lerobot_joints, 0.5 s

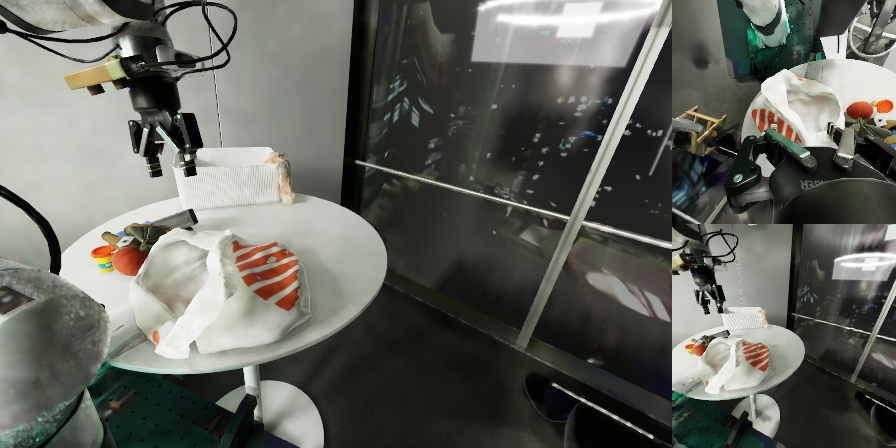R joints 4 -29 19 -134 1 97 21, 335 131 294, -11 -20 -97, 3 98 -20, 88. Camera -60 -342 488, 84 32 -44, 38 -92 6
{"j1.pos": 3.6, "j2.pos": -29.3, "j3.pos": 19.0, "j4.pos": -134.1, "j5.pos": 1.3, "j6.pos": 97.0, "j7.pos": 21.4, "grip.pos": 100}

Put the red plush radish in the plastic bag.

{"j1.pos": 7.6, "j2.pos": -27.1, "j3.pos": 23.3, "j4.pos": -136.0, "j5.pos": -2.6, "j6.pos": 101.6, "j7.pos": 15.0, "grip.pos": 100}
